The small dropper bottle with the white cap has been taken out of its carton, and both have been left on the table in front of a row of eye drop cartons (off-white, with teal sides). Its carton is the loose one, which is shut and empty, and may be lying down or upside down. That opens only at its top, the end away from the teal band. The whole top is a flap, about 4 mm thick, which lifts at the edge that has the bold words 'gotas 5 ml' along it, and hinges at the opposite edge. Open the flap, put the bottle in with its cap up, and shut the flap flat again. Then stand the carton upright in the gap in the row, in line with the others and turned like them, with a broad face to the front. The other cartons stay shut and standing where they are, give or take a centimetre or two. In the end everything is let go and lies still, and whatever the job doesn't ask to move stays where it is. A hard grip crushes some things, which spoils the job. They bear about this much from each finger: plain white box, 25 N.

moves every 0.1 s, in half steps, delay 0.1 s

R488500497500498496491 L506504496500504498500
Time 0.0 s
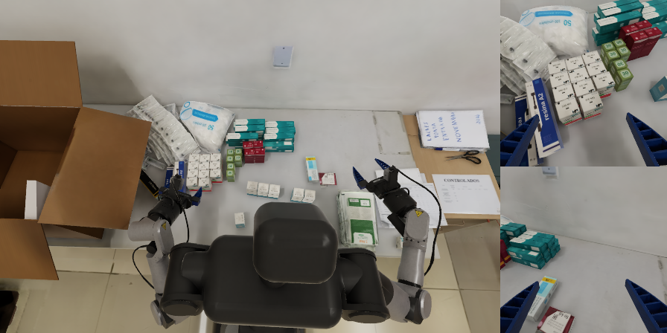C566 R612748362466527590593499536102e610723238 L429753341523560576596500471102e428741233

R476500494498496494491 L511508491502510498500
R469502492496494494495 L511512489502512498500e468474468
R469502492497494492500 L511512487500510496500e458468465
R469502490497494492500 L513516483498512498500
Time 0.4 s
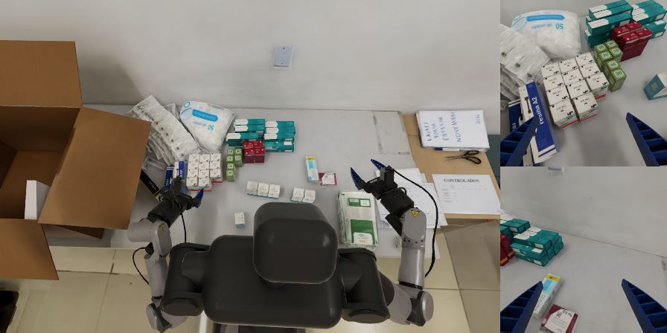C566 R608748361464529589592496538094e610722236 L431754340529558576593499464102e426739230

R467502490497494492500 L513514487500512498500
R476500494498494494500 L509510491500508496500
R473502492498494494491 L509510491500508496500e481484487
R471502492497494492491 L511510489502512498500e481482485
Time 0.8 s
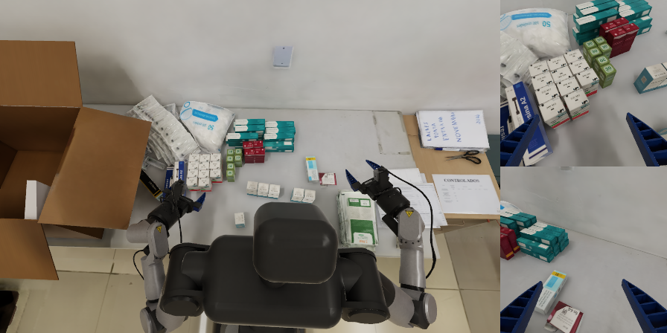C566 R603748360463532587591492542092e611721234 L433756338536557573590497457102e422736227

R467502490497494492494 L513516485500512498500
R469500492497494492500 L513514487500510496500
R469502490496494494500 L513512489500512496500
R467502490498494494500 L511512489500512498500
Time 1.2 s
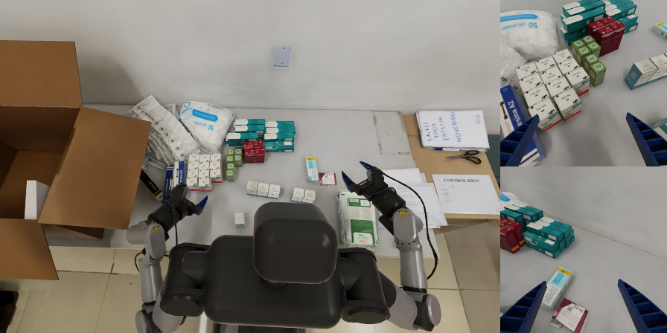C566 R596748358461536585588488546085e612718233 L436758336544556570586496449102e420734225

R473502492498496494500 L509510491500510498500
R473502492498496494491 L511510489500510498500
R471500492497494492491 L513510489500510498500
R467502492497494492495 L513512487500510496500
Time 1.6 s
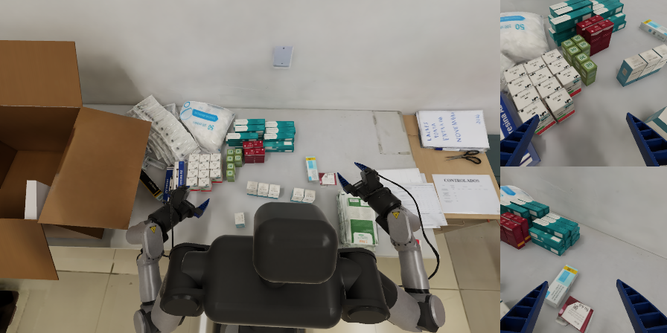C566 R591748357460540583586485548077e613716232 L439760334550555567582496443102e419733225

R467500492497494492500 L513512487502512496500
R467500490497494492500 L513512487500512496500
R469500490497494492500 L513512489500512496500
R473502492498494494500 L511508491502510498500
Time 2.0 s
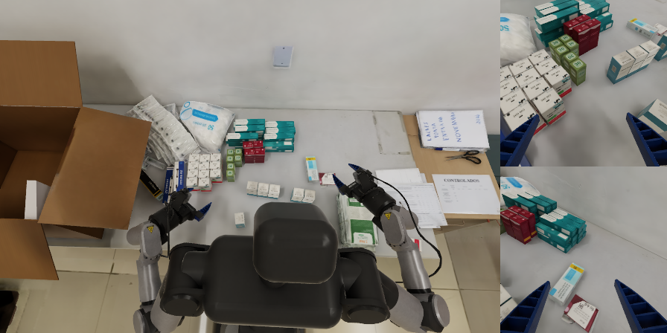C566 R585748355460543581584481551077e615715231 L441762331557553563576494436102e419733225

R473502492498494494491 L511508491502508498494e488492499
R469502492498494494491 L513510489500510496494e484490499
R465500490498494494495 L513514487500512496500
R467500490496494492500 L513512489500512498500
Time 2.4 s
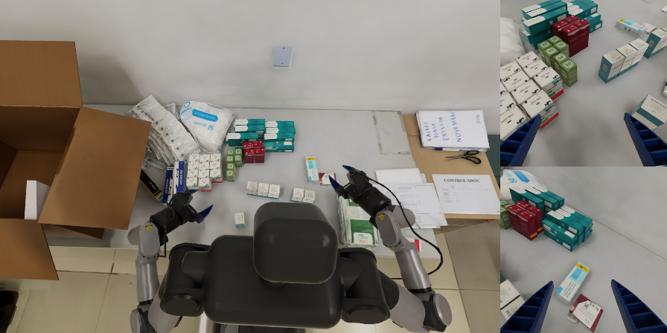C566 R581749354459546579581479554069e615714232 L444764330562551560572494431097e417732225

R467500492497492492500 L515508491500512498500
R467498492497492492500 L515508489502512496500
R473500492498494494500 L511508491502510496500
R472498494500494496495 L511508491502510496500e484490503
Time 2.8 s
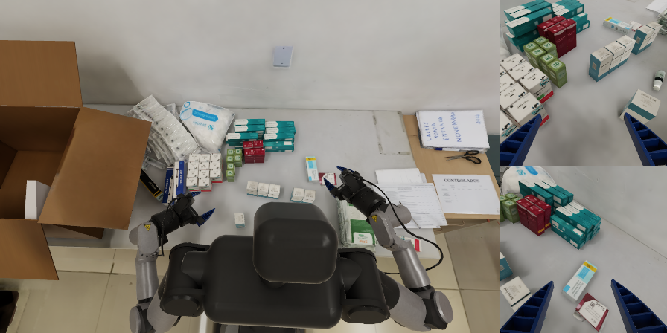C566 R575749352459550576578476558068e616713233 L446766327567550555566493425097e416732226

R469500492498494494495 L513508491502510496500e480488503
R467500492498494494500 L513512487502510496500
R465498492498492494500 L513512489502510496500
R467498492498492494500 L513510489502510496500
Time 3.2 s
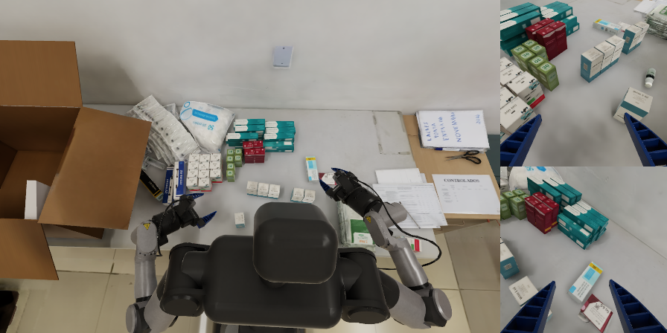C566 R569749350458553573574474562064e616714235 L449768325573546550560493420097e414731227

R467498492500492494500 L515508491504512494500
R474500494500494494500 L514508493504510494500e484492507
R471500492498494494500 L512508493502508496500e482488505
R469498492498494496500 L511512487502510496500
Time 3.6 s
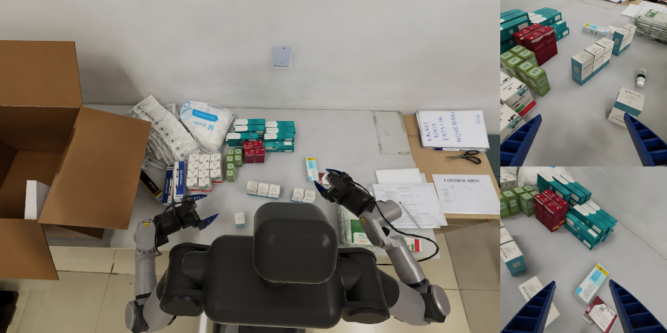C566 R565749349457556571571472565064e616715237 L451769324578543546554493416097e413731229

R467498492498492496500 L513512487502510496500
R467498492498492494500 L515508491504510496500
R467498492500492494500 L515508489504512494500e485494511
R467498492500492494500 L515510489504512494500e481490513
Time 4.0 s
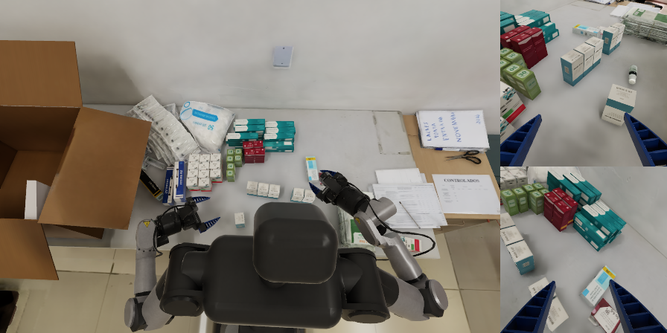C566 R558749347456559568566470569064e616716240 L454771321583539541546493412097e412731230

R474500494498494496500 L509510491502508498500
R472498494498492496500 L512508493502508496500
R471498492498492494500 L513508491502510496500
R467498492500492494500 L515508491502512494500e485494517
